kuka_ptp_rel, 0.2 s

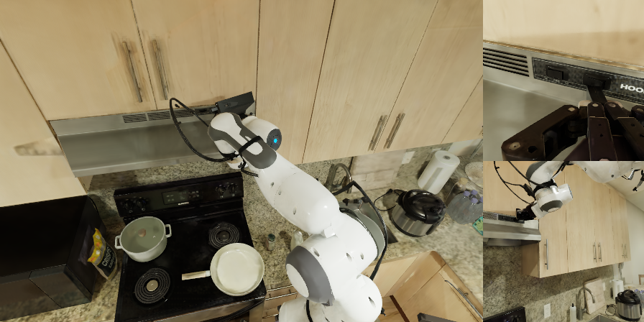R joints -8 -11 27 -111 74 175 111, 671 187 939, 90 37 -23, 37 -93 -1, 0. Camera -218 289 1463, 74 -16 -65, -21 -98 0

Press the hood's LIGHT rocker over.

PTP_REL {A1 -0.10, A2 0.75, A3 0.15, A4 0.65, A5 -0.71, A6 0.15, A7 0.40}
GRIP(0.0)
